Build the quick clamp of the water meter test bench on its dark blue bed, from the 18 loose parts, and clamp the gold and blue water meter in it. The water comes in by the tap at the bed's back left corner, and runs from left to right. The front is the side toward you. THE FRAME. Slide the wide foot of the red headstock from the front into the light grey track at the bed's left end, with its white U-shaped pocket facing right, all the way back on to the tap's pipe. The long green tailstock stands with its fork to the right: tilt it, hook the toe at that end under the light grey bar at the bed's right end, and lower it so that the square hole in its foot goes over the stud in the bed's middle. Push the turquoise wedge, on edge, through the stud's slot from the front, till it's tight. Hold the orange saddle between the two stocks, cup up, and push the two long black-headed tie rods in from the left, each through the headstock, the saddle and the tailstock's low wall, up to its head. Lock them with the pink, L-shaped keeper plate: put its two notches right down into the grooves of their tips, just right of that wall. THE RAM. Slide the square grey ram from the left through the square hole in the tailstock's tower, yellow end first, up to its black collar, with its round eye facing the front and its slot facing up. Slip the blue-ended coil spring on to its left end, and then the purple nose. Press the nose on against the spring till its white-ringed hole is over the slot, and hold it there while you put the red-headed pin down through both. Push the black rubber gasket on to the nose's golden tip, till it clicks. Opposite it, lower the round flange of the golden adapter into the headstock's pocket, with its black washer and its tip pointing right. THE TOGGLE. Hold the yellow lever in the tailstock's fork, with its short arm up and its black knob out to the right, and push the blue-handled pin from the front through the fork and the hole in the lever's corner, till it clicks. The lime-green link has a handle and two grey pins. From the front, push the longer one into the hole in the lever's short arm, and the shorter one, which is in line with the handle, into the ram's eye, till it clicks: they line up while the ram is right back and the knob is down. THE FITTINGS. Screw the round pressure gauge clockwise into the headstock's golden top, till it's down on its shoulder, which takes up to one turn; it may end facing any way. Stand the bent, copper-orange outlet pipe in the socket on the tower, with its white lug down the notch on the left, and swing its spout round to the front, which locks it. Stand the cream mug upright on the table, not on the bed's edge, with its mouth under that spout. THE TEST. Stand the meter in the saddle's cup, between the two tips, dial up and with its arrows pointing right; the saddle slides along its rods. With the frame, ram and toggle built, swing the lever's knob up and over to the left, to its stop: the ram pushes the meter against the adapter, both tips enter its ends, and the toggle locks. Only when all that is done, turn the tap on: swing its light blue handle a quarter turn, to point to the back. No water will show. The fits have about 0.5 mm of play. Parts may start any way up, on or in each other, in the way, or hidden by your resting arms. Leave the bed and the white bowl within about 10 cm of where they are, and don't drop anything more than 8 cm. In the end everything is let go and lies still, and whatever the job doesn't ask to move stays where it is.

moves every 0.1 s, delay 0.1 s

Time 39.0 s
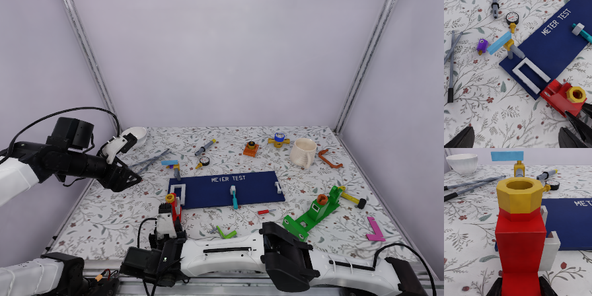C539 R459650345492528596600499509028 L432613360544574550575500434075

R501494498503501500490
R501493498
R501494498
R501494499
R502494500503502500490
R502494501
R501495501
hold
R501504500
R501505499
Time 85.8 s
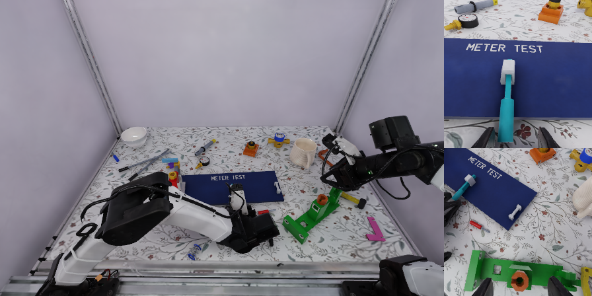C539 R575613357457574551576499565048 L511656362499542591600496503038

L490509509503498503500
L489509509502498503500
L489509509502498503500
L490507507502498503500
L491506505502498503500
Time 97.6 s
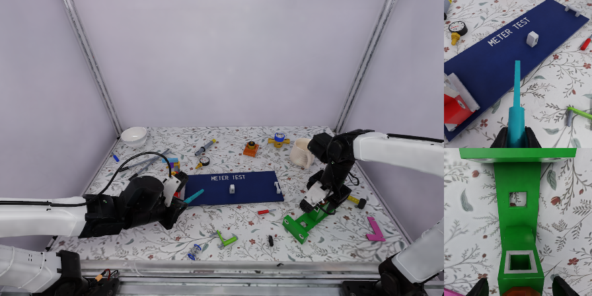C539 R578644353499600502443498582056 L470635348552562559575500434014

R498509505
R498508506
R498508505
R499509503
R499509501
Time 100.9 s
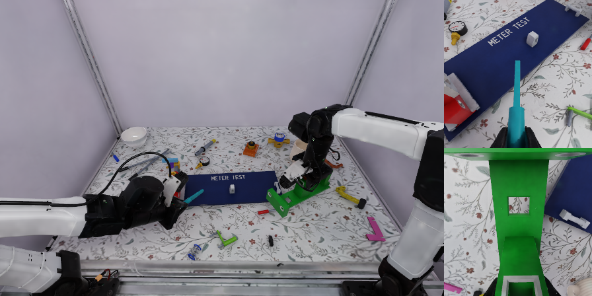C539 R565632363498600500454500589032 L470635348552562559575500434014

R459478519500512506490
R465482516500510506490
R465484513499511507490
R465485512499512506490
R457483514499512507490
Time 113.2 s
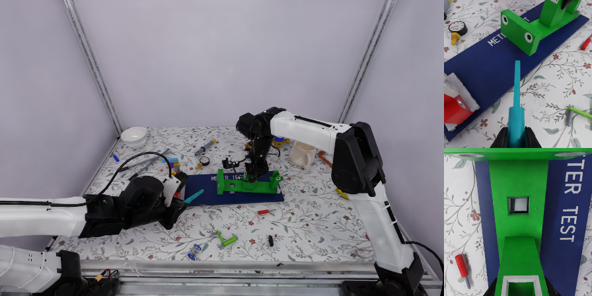C539 R524642380483599500494499600032 L470635348552562559575500434014

R500501502
hold
R499500502
hold
hold
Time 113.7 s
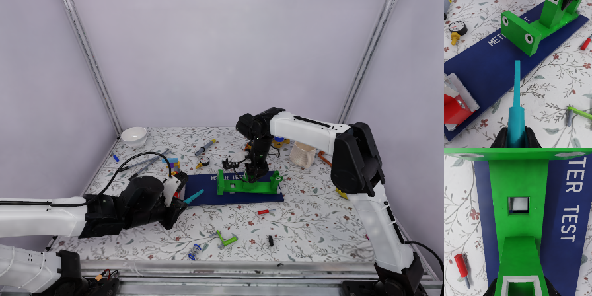C539 R524642380484599500494499600032 L470635348552562559575500434014

hold
hold
R501502499500500497490
R502505498500501493490
R502507498500501491490
R501507498500501491490
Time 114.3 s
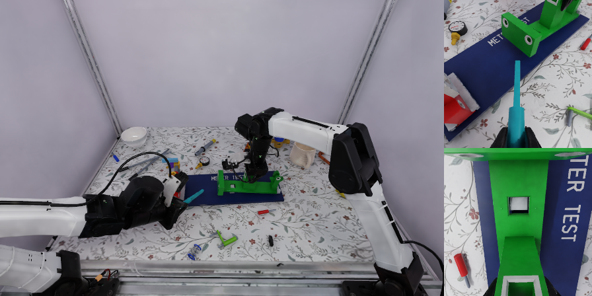C539 R524643380487599500494500600032 L470635348552562559575500434014

R502507498500501490490
R502508498500501490490
R503506499500501492490
R501506499501501494490
R500506500501500496490
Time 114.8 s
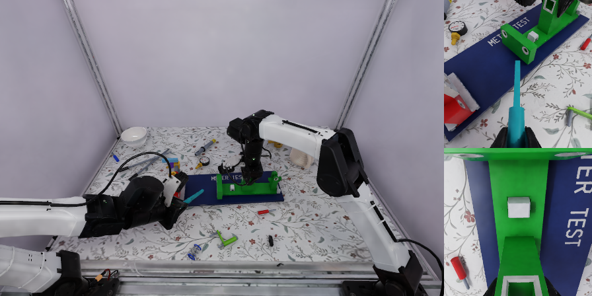C539 R522646380496600500494499600032 L470635348552562559575500434014

R497506500501500496490
R498506501501500497490
R498505501
R501503500
R501503500
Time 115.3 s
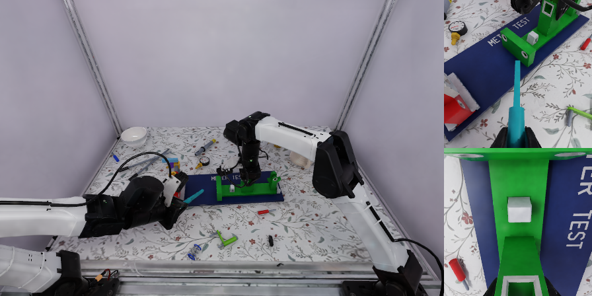C539 R522647380499600501493499600032 L470635348552562559575500434014

R500503500
R501503500
R501503500
R500503500
R500503500
R500503500
R500502500
R500503500
R500502500
R500502500
R500501499
R500499499
R500499499499500500518
R500499499499500500518
R500499499500500500517
R501498499
R502498498
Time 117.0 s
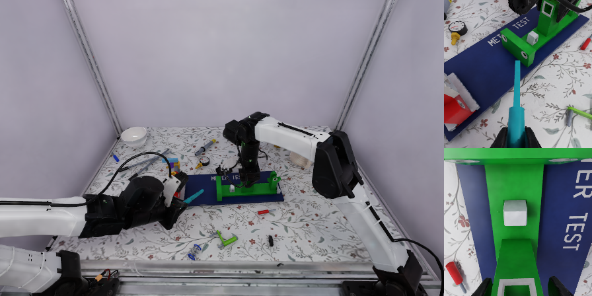C539 R521647381499600503494497600048 L470635348552562559575500434014

R503499497
R503499497
R505493495498500498500 L507498500500493500490
R507487492497500497500 L514496501500486500490
R506479493497500498500 L527495502502478500490
R504473495 L536490506504472498490
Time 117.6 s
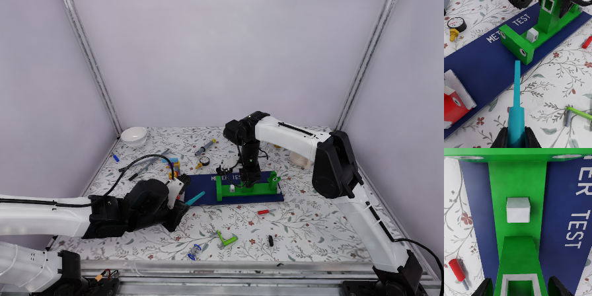C539 R522645380500600501494498600048 L473637347548563561578501437013

R503475496 L537493510506467497490
R503480495497500499500 L534497512507465496490
R505490494496500498500 L517498512506471497490
R504489498497501501500 L514502512507472497490
R503484502499502504500 L515505512507472497490
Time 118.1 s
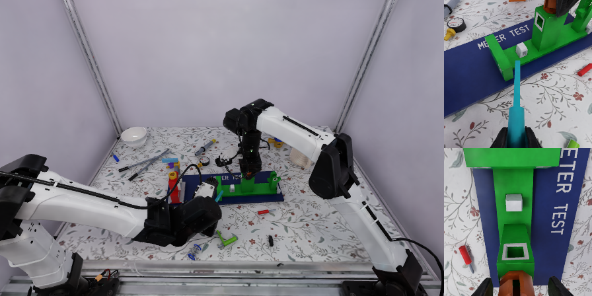C539 R521636380498600503494497600048 L490638346531561573592502460014

R500484504500502505500 L515504511507476498490
R502483504500502508500 L515510507506479499490
R507484504499503509500 L510511507506479500490
R511483504499504510500 L515515509506479500490
R509472507502505514500 L518521510505478501490
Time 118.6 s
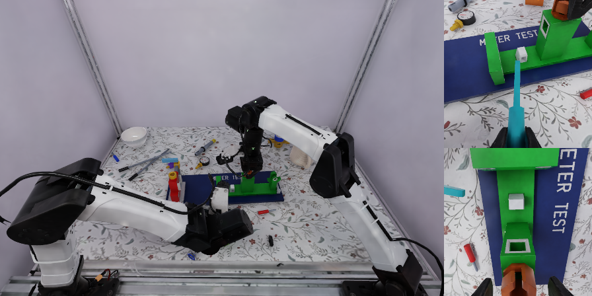C539 R522635380495600500496500600048 L501644348515557581598499482014

R507462509505506519500 L513525511505481502490
R506460510506506521500 L512524512505483502490
R508461511506508524500 L504518513505487502490
R510464514507509526500 L499513514505489503490
R511466516507510529500 L494503510505493503490
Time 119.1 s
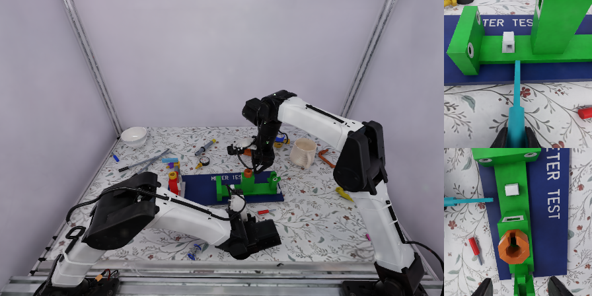C539 R529629381481598500504501600048 L511656351502557582600497500014

R511466517508510530500 L492497509505494504490
R503469516508507525500 L490493509505496504490
R500470515508505524500 L491493508505496504490
R498473513507504522500 L490494508505497504490
R501477509506504520500 L490494508505497504490
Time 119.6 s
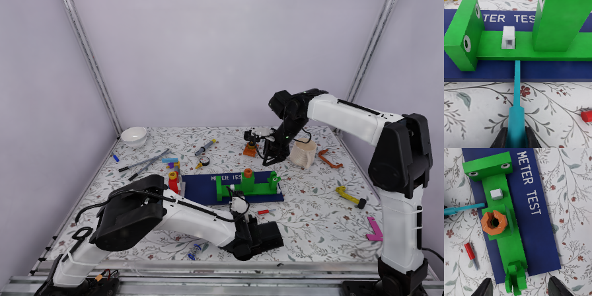C539 R535624385459591507517500599048 L511657352500556583600497503014

R504476509506504518500 L492495507504497504490
R503474510507504516500 L493496506503498503490
R502475508506503515500 L496498505501498502490
R500478506506502512500 L497499503
R501481504505502510500
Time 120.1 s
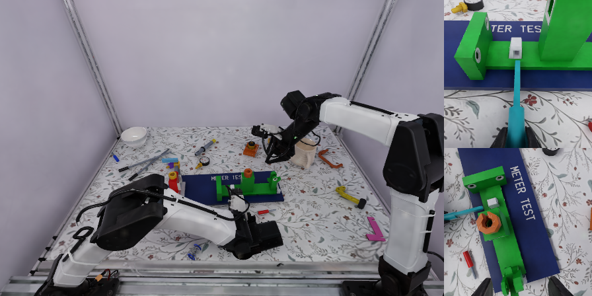C539 R538622387448585511522501597048 L509656353496552585600500505014

R503482503504502509500
R503482502504502509500 L502501499
R502482502504501508500 L502501499
R500482502505501507500 L502501499
R498482501505500506500
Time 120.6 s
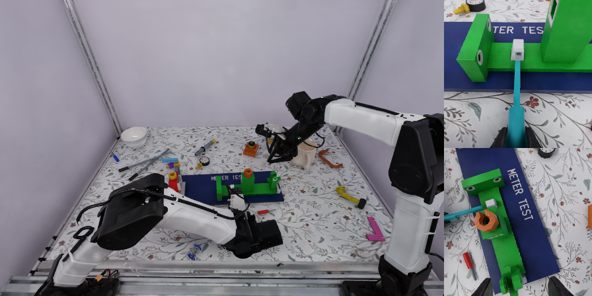C539 R540622387445582512525502597048 L509655354495552585600500506014

R498482501504500506500
R498482501504500505500
R498484501504500505500
R499489502503500503500
R500496501
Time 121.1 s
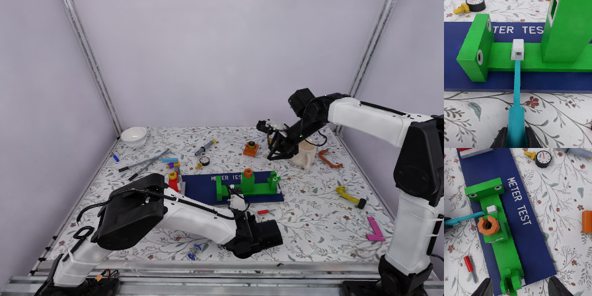C539 R539618387441580515525499597048 L509655354495552585600500506014

R500502501
R501504501
R501504500
R500504500
R500504500
R500504500
R500504500
R500504500
R500504500
R500504500 L501500502
R500504500 L501500505
R500503500 L501500506
R500503500 L500500507
R500503500 L499500508
R500503500 L499500508
